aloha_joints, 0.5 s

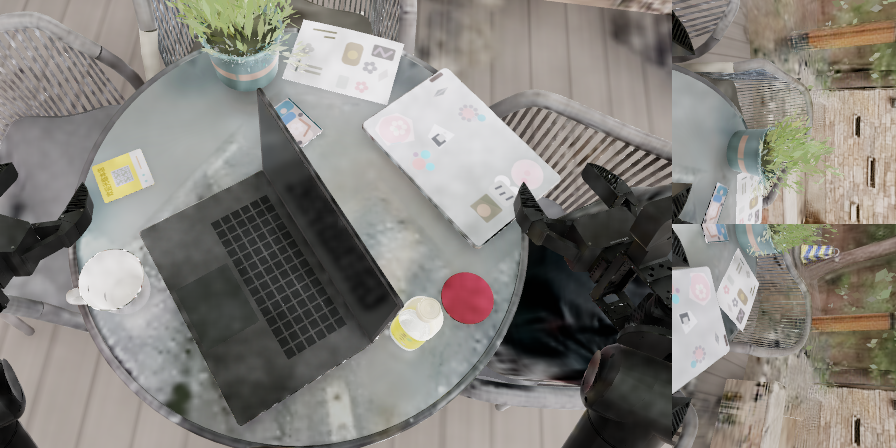R joints 0 -9 -27 -148 0 70 47, 472 -318 222, 92 30 -26, 30 -95 -3, 94. L joints 0 11 29 -147 -1 69 -46, 472 330 218, 92 -27 -27, -28 -96 0, 94. Camera 148 0 855, 36 -5 -93, -2 -100 4
[0.001, 0.184, 0.500, -2.566, -0.013, 1.205, -0.802, 1.00, -0.007, -0.161, -0.477, -2.575, -0.006, 1.226, 0.814, 1.00]

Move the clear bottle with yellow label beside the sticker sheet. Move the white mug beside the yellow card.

[0.073, 0.300, 0.560, -2.563, 0.024, 1.244, -0.941, 0.55, 0.138, -0.223, -0.528, -2.608, -0.060, 1.121, 0.970, 1.00]
